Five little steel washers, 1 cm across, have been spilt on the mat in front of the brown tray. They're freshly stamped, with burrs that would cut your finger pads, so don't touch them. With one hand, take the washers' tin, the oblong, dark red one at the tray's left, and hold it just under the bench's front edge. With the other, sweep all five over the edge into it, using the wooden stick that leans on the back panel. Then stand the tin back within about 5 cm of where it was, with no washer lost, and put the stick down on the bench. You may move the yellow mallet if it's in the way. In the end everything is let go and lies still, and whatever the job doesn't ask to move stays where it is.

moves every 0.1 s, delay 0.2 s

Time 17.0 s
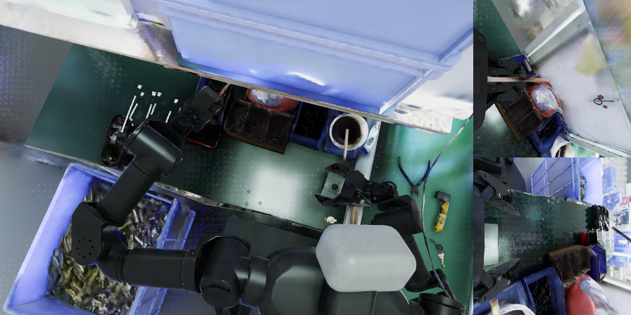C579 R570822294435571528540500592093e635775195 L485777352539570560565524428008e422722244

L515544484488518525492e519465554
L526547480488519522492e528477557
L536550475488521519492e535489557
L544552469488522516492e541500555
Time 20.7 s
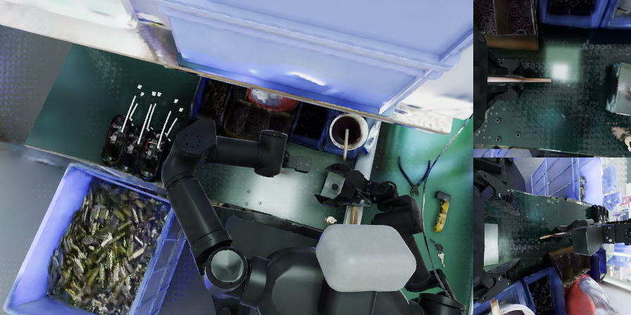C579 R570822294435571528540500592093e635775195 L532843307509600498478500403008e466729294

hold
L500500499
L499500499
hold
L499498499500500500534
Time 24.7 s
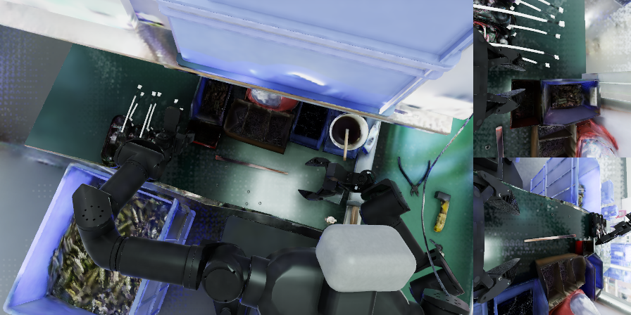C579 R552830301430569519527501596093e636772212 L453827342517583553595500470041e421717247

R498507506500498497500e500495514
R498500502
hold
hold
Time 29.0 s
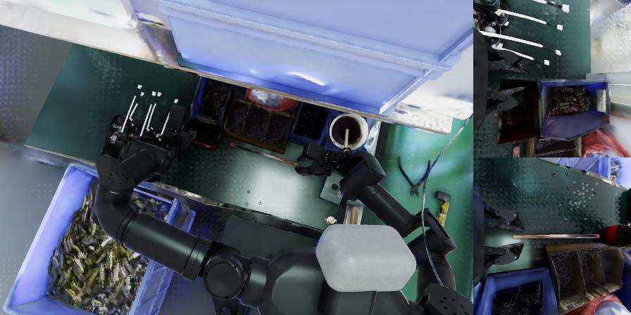C579 R557842313454587515531500595027e630765236 L454838347517583554596500471033e428715264

R500504500
R500504500
R500504499
R501505499
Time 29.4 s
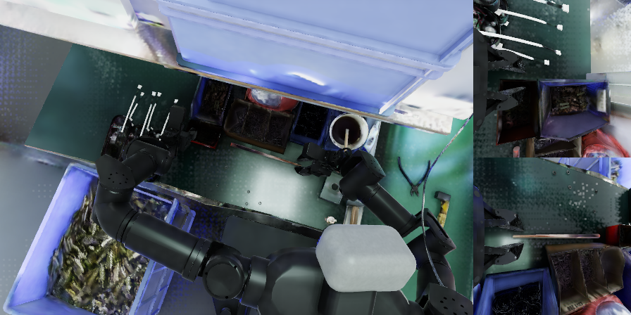C579 R557843313453587515530499595027e630765236 L454838347517583554596500471033e428715264

R500500500
R500500500500500500500
hold
hold
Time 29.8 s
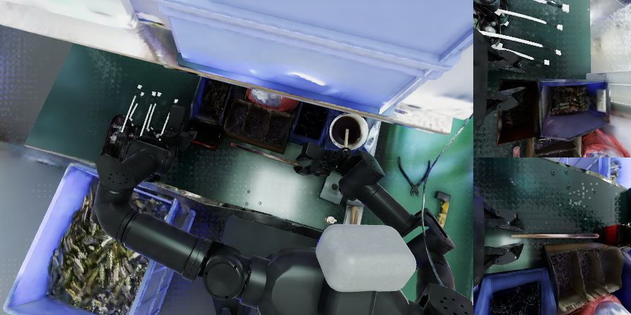C579 R556843314453587516530499595027e629765236 L454838347517583554596500471033e428715264

R502501500
R502500500500500500482 L500500500500499500467
R502500500500500500482 L500500500500499500467
R501500500500500500487 L501500500500500500477
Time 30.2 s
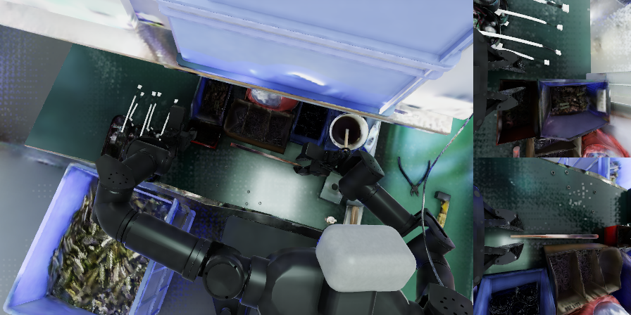C579 R556843314453587516530499595025e629765236 L454838347517583554596500471028e428715264

R501500500500500500495 L501500500500500500495
hold
hold
L499494499
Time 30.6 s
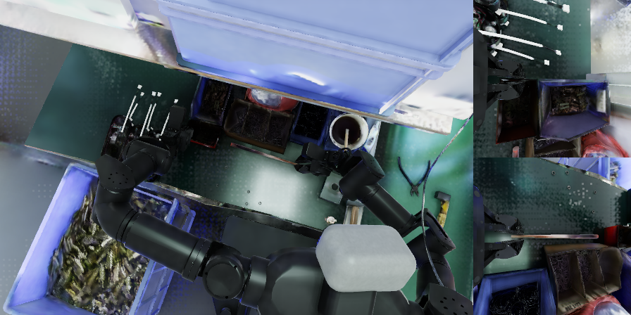C579 R556843314453587516530499595011e630765236 L455838347517583554596500471004e427715263

L499488498500500499496
L498485498500500498497
L498484500500500497497
L501482502500499497498
L500481503501499497498
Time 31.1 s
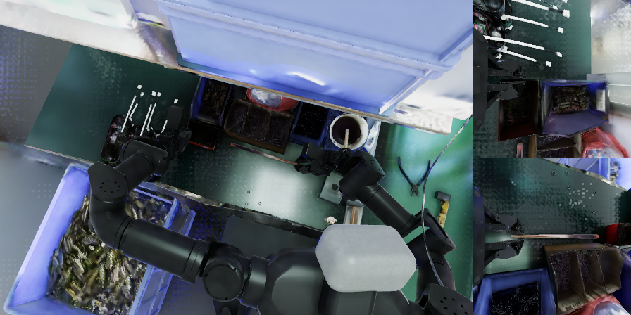C579 R556843314453587516530499595011e630765236 L453834345518584552595498470003e425715258

L501483503501500497498
L501486498
L502487494
L501487492
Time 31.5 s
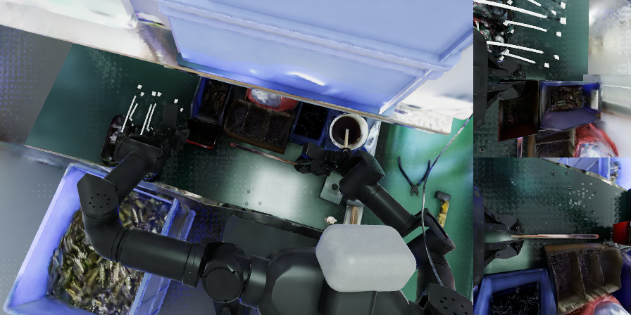C579 R556843314453587516530499595011e630765236 L453829344520584551595496471003e422716251

L501487493
L501486493
Re503496504 L501487492501499498498
Re503496504 L501489495
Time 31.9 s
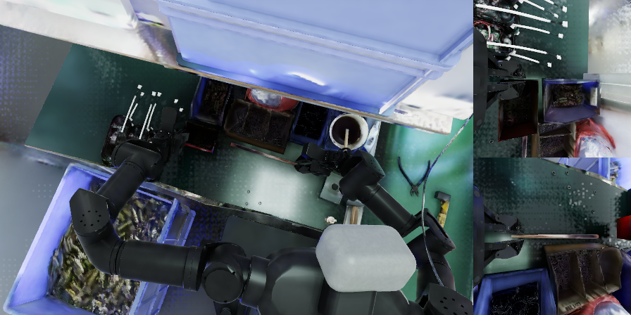C579 R556843314453587516530499595011e630765236 L453826340520584551595495471003e420718244

L500490494
L500490491
L500490489
L500489490
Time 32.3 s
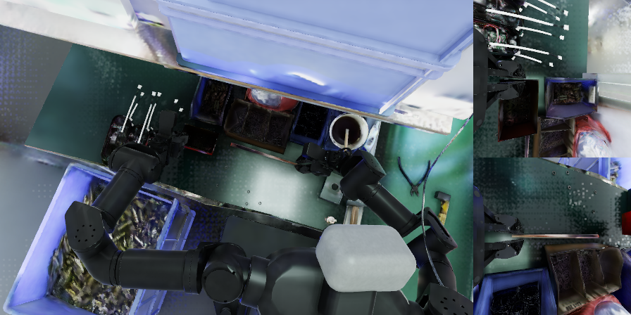C579 R556843314453587516530499595011e631764237 L453822336520583552596494471003e419719237

L500489490
L500489490
L500491491
L500491492
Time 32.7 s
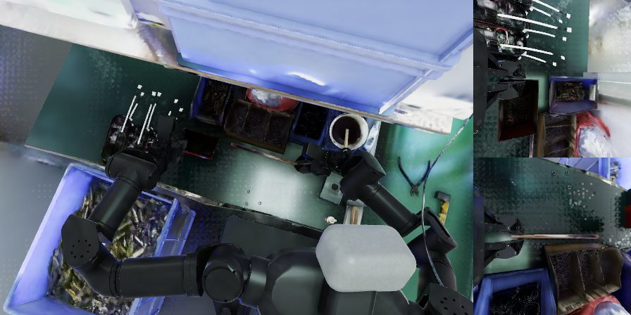C579 R556843314453587516530499595011e631764237 L452819330520583551596494471003e419720229

L500491490
L500490489501500499498
L500490489
L500490490
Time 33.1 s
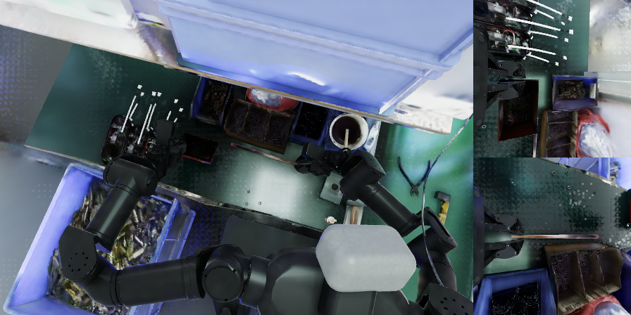C579 R556843314453587516530499595011e631764237 L452816327521583552596494471003e419720224

L500490491
Re503496504 L500491491
Re503496504 L500494495
L500495495500500499498
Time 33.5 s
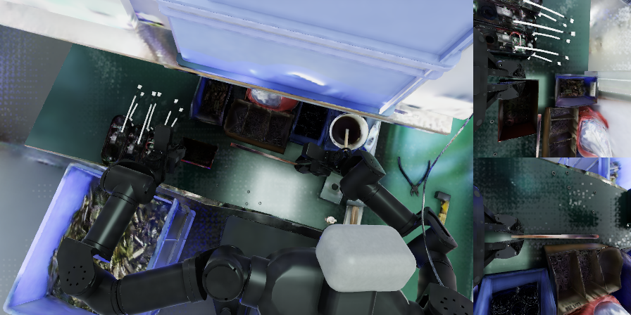C579 R556843313452587516530500595011e631764237 L452813322521583552596494471003e419720218

L500494494
L500493494
L500493495
L501494496
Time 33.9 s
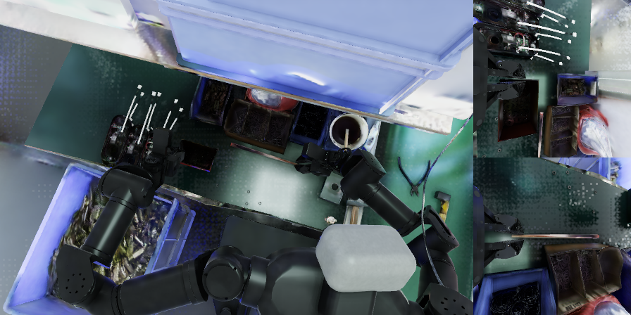C579 R556843314453587516530499595011e631763238 L452811319521583552596493471003e419719215

L500495496
L500495496
L500496496
L501496497
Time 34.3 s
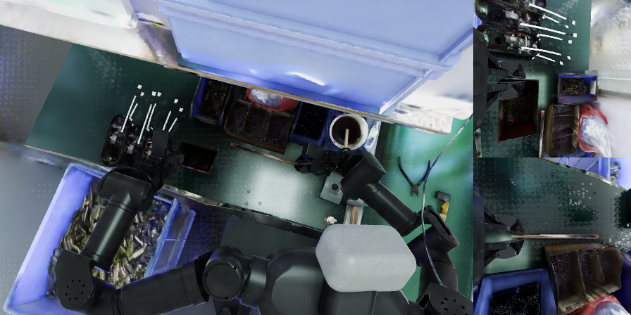C579 R556843314453587516530499595011e631763238 L452810317521583552596493471003e420719212

L501496497
L501496498
L500496498
L500496498
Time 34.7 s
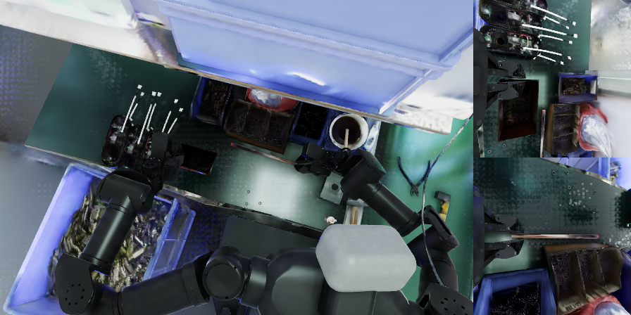C579 R556843314453587516530499595011e631763238 L452809316521583552596494471003e420719210

L500497498
L501497498
L501497498
Re502496503 L501497498
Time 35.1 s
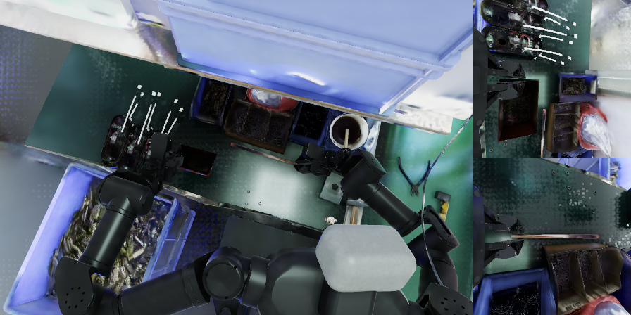C579 R556843314453587516530499595011e632763238 L451808315521583552596493471003e420718209

Re502496504 L500497498
L500496498
L500496498
L501497498
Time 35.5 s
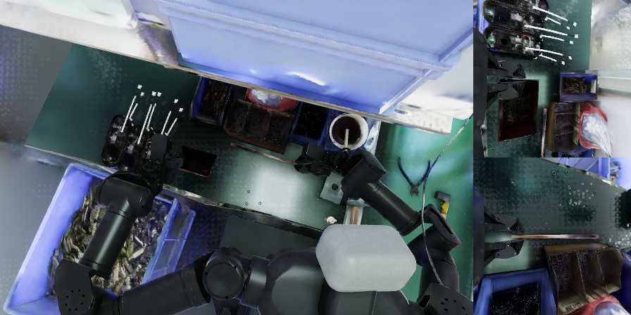C579 R556843314453587516530499595010e632762238 L451807314521583552596493471003e421718208

L501498499
L501498500
L500498500
hold
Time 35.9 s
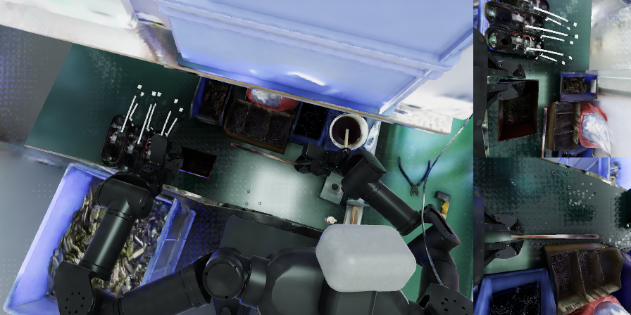C579 R556843314453587516530499595010e632762238 L451807313521583552596493471003e421718207

hold
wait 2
L498505496e501501496
L492520482499498501498e505502486
L488538461498496501498e510504472
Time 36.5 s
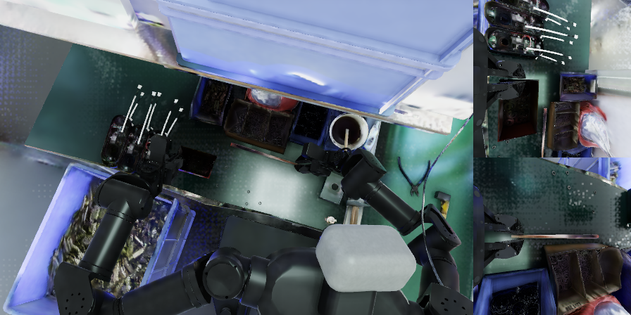C579 R556843314453587516530499595010e632762238 L451807313521582552595494471003e422718204

L491551441497496501498e516505460
L501554428497496501498e522504453
L517550423497497499498e527503452
L531541425498498497498e530501454
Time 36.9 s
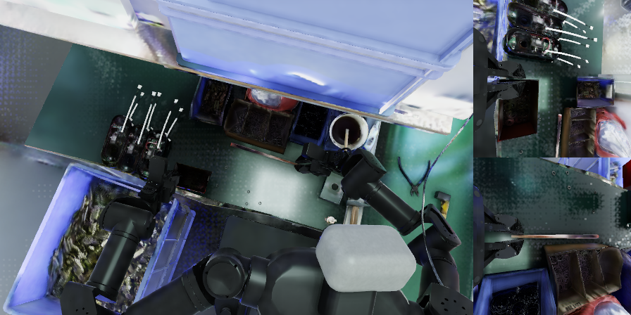C579 R556843314453587516530499595010e632762238 L446824294515584553597498475003e428719192

L539529436500499495498e530499460
L539518451500499495498e526498469
L527509470500499496498e517499481
L513503488e507499493
